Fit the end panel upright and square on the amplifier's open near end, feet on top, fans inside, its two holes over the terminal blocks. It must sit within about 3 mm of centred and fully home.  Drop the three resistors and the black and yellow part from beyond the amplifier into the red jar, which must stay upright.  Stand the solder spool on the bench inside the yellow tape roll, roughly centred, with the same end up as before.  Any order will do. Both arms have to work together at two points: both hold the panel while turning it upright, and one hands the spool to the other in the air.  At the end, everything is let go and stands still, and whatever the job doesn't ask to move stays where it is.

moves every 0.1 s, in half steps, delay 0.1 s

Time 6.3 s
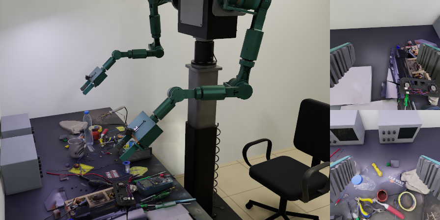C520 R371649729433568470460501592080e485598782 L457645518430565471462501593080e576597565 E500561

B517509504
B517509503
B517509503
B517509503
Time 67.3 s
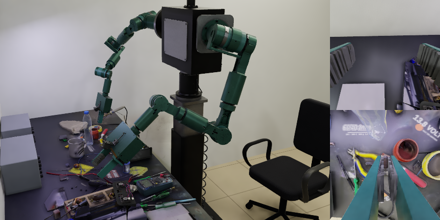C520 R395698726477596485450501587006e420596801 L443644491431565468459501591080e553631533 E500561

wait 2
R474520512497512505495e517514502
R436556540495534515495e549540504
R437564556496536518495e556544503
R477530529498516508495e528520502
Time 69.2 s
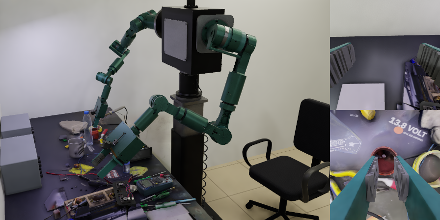C520 R385707734465593488468500595020e428601802 L443644491431565468459501591080e553631533 E500561

R532464498496512498500
R536466499498514499500
R522482500500508500500
R504496502
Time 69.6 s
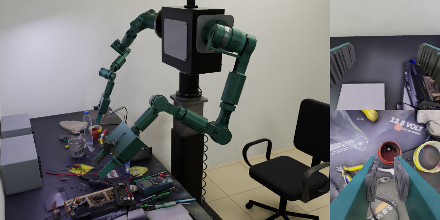C520 R390700733464593489476502597020e430600804 L443644491431565468459501591080e553631533 E500561

hold
hold
R501502498498502499500e499500497
R506508492495510496500e497506492
R513518482494518490500e493512483
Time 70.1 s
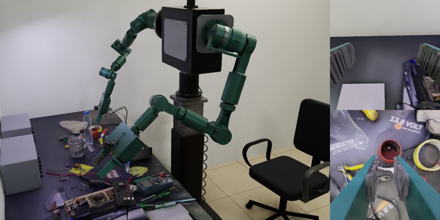C520 R391700733464593490479503598020e430601803 L443644491431565468459501591080e553631533 E500561

R520526472492526485500e489518472
R524528463489532481500e485522466
R530532450487538481500e482524458
R533534440488542479500e476524449
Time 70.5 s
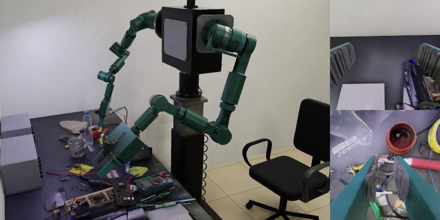C520 R395706727473596490501511599020e428605797 L443644491431565468459501591080e553631533 E500561

R537532431488544474500e471524440
R538528430490544475500e469520436
R538522425493544477500e465516430
R534516421496544476500e459512423
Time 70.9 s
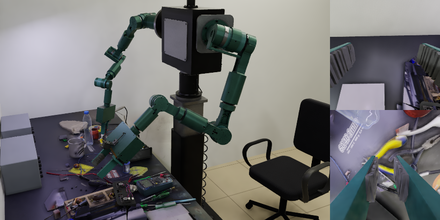C520 R403712713487599489537515592020e422609785 L443644491431565468459501591080e553631533 E500561

R529510421499544479500e458506420
R522504426501542483500e457498419
R513498431502540486500e456492421
R503492439505538489500e458486425
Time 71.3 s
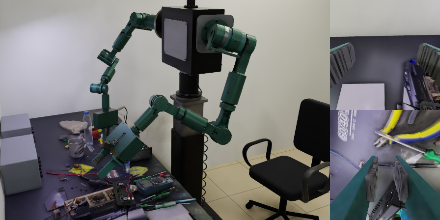C520 R409715698498600491567507574020e413610768 L443644491431565468459501591080e553631533 E500561

R496490449506534492500e461482428
R488488455506532496500e465476434
R482486463507528499500e469476441
R481484471506524501500e473476449
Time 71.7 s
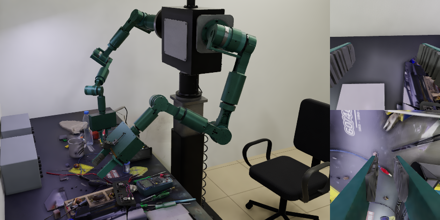C520 R408713688502600496584501554020e405606754 L443644491431565468459501591080e553631533 E500561

R480486477505520503500e478478458
R484490483505514503500e484484468
R491494491502508501500e493490483
R495496496e495494496
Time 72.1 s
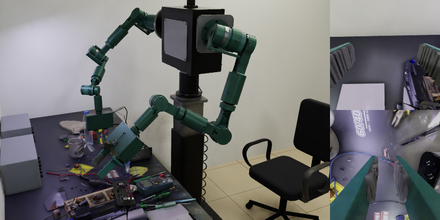C520 R404710684500600500590500543020e401603746 L443644491431565468459501591080e553631533 E500561

hold
hold
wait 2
R501520498e506506492
R502560496500494500500e519520474
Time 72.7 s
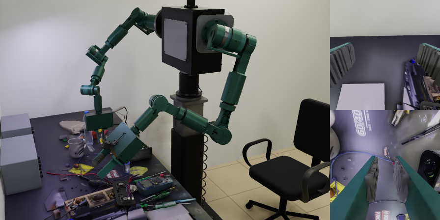C520 R404711683500600500591500542020e402603744 L443644491431565468459501591080e553631533 E500561

R505586498500490500500e531530464
R507568499500492500500e525524470
R504528500e511510485
R501504498
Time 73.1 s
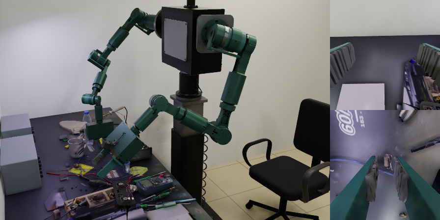C520 R404724684500600501588500547020e406607740 L443644491431565468459501591080e553631533 E500561

R501500498
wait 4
R499500497
R498502495
R498504495
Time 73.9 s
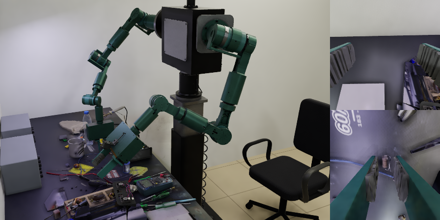C520 R405725684500600501588499547020e406607739 L443644491431565468459501591080e553631533 E500561

R498504495
R500504496
R501504498
R500504500
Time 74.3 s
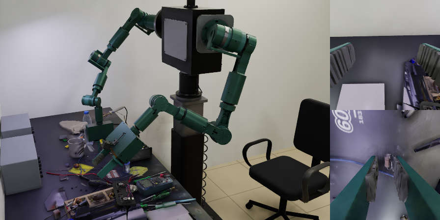C520 R404726683500600501588499547020e407607738 L443644491431565468459501591080e553631533 E500561

R500504500
R501504498
R500504500
R498504499
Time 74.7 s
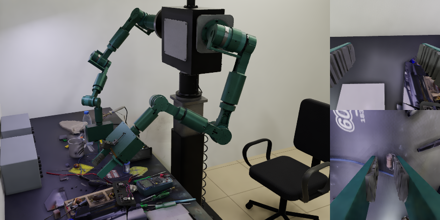C520 R404727683500600501588500547020e407608737 L443644491431565468459501591080e553631533 E500561

R500500500
R500500500
hold
hold
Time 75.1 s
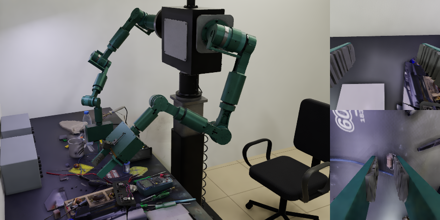C520 R404727683500600501589499546020e407608737 L443644491431565468459501591080e553631533 E500561

hold
R499500497500500500480
R499500497500500500480
R500500500500500500489
R500500500500500500495
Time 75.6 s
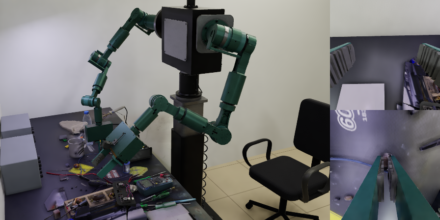C520 R403727682500600501588500547006e407608737 L443644491431565468459501591080e553631533 E500561

R500500500500500500495
R500500500500500500495
R500482504
R500464509502498501495
R493448534502488505495
R488436552502478510495
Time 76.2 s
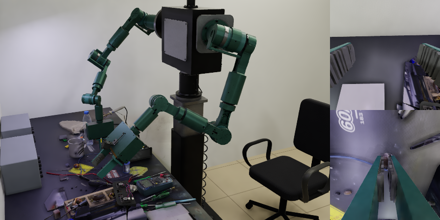C520 R405722683500600500587500549006e404605741 L443644491431565468459501591080e553631533 E500561

R487436569503474512495
R487438569503474512495
R485438573503474512495
R486438571503474512495
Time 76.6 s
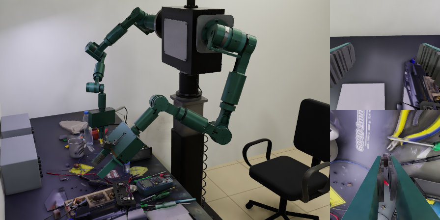C520 R403709697491600501576506565006e397596754 L443644490431565468459501591080e553631533 E500561

R486440571503476512495
R487438569503476512495
R488450557502480510495
R491464542501486507495
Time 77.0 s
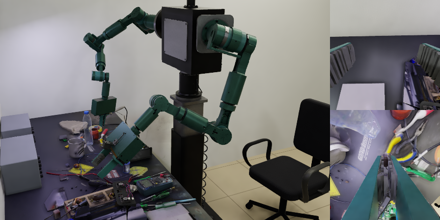C520 R401696711483598500562511578006e392585766 L443644490431565468459501591080e553631533 E500561

R494482522501492503495
R497496505
hold
hold
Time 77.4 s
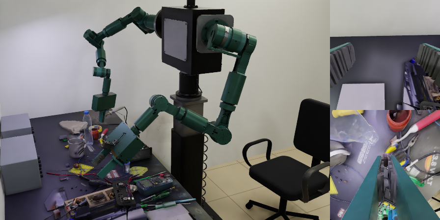C520 R400692715480598500558512581006e391581770 L443644490431565468459501591080e553631533 E500561

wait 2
R488508507502490505495e500498500
R463530527505464513495e497494501
R440550547509432522495e495486502
R430556562516408527495e492482503
R438552568520398523495e492480503
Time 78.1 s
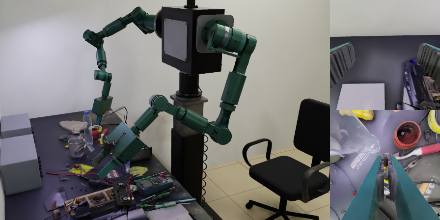C520 R391700722470595496522511597006e391579770 L443644490431565468459501591080e553631533 E500561

R460540565519410516495e492480503
R480522541512442508495e495488502
R493508519505476503495e497494501
hold
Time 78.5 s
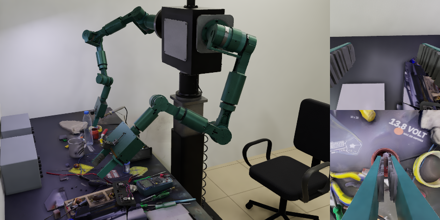C520 R384707734465593489468499595006e389576771 L443644490431565468459501591080e553631533 E500561

hold
hold
hold
R499500497500500500522
R498500499500500500522
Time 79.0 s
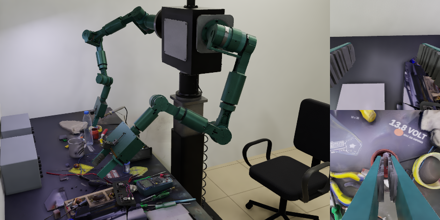C520 R384707734465593488467499594006e389576771 L443644490431565468459501591080e553631533 E500561

R500500500500500500515
hold
hold
hold
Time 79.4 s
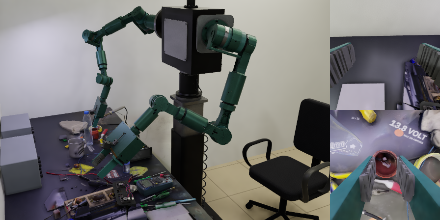C520 R383707734465593488467499594027e389575771 L443644490431565468459501591080e553631533 E500561

hold
R510482494499502502500
R521466488500502504500
R542448473501502507500
R556434462499504511500
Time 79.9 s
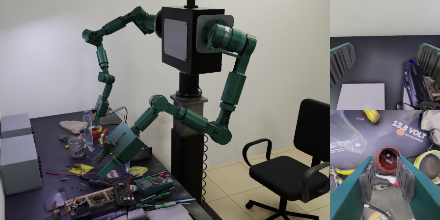C520 R387702732463592489468498595027e389575770 L443644490431565468459501591080e553631533 E500561

R558432461499504511500
R561432461499504511500
R551446467500502509500
R538462476499502506500
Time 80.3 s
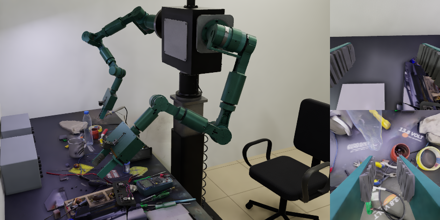C520 R399688723455589490471497596027e389578766 L443644490431565468459501591080e553631533 E500561

R519480489
R507496495
hold
hold
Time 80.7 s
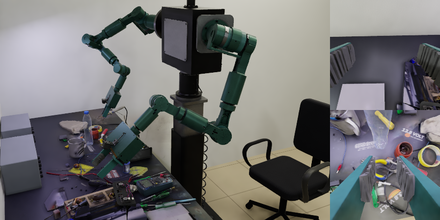C520 R403684721453588489472497596027e390581763 L443644490431565468459501591080e553631533 E500561

hold
R496502494e501502498
R491510473502498501500e504512487
R486520447504498502500e509530473
R484528422504500502500e517544459
R489534404507500499500e524556450
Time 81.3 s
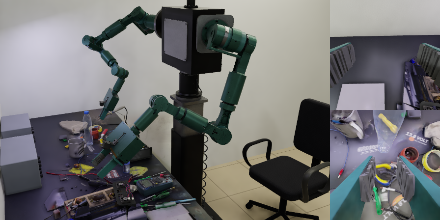C520 R400687713452587491471494596027e391586759 L443644491431565468459501591080e553631533 E500561

R498538393508502493500e531562440
R512538391507506486500e537562436
R529538388508508479500e548566432
R548536390509508471500e556564429
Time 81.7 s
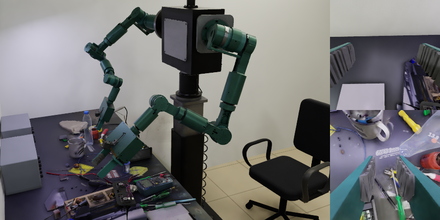C520 R400695690457590497473490596027e398598747 L443644491431565468459501591080e553631533 E500561

R564532400506508465500e557556432
R575528407503508461500e559548437
R584524416503508457500e559544442
R582514426499508460500e553534450
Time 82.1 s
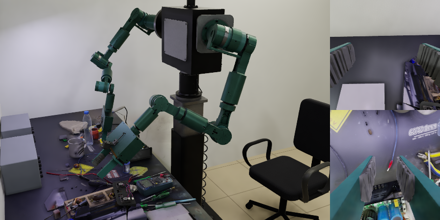C520 R411701672478598503475491596027e409609734 L443644491431565468459501591080e553631533 E500561

R575508441497504465500e545524462
R560504458498502472500e534518472
R536502475499502484500e521510484
R516500490499502493500e508504493
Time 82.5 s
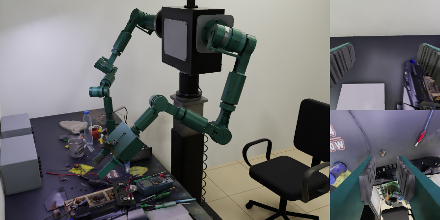C520 R427704658506600503477499597027e419615725 L443644491431565468459501591080e553631533 E500561

hold
hold
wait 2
R501512498e504502497
R503544495e513506491
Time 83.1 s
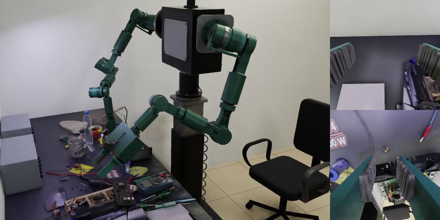C520 R428705658508600503478499597027e420616724 L443644491431565468459501591080e553631533 E500561

R504576495e524510483
R508590502499500502500e528510483
R507582508e526510483
R507554508499498502500e519506489
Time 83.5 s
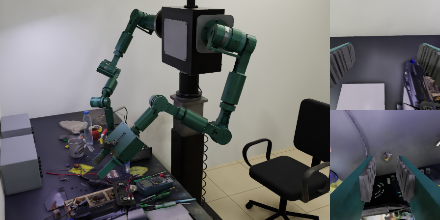C520 R429720658508600503478499598027e424617721 L443644491431565468459501591080e553631533 E500561

R504520502e508502497
hold
hold
hold
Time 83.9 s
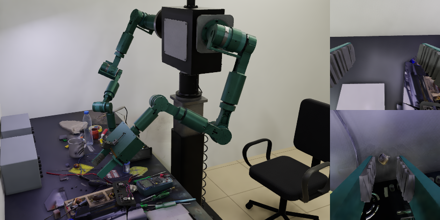C520 R430725659507600503477499597027e427618720 L443644491431565468459501591080e553631533 E500561

hold
R499502497
R498504495
R498504495
R498504495
R499504497
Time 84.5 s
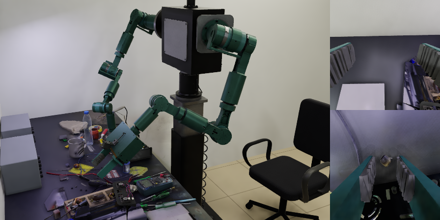C520 R430726659507600503477499597027e427618719 L443644491431565468459501591080e553631533 E500561

R499502497
R498504499
R500504500
R500500500
